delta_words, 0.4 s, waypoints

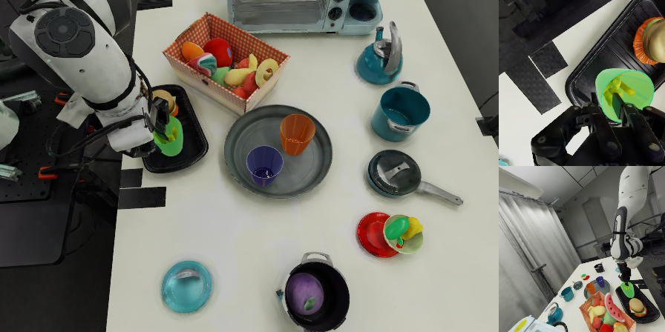R -200 612 370, 6 99 14, 44 -15 88, 28. Camera 692, 0 89 45, 100 0 0

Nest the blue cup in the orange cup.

R right 3 up 24 near 5 tipaway 0 open 1
